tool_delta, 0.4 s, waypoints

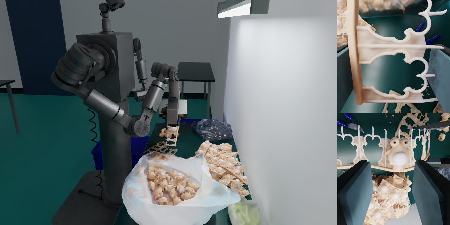R 23 451 1119, 1 90 44, 10 -44 89, 33. L 23 530 1231, 1 73 -69, -100 -2 -3, 56. Camera 715, 0 34 94, 100 0 0

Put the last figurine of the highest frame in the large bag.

R503510540497500501499 L500500500500500500459
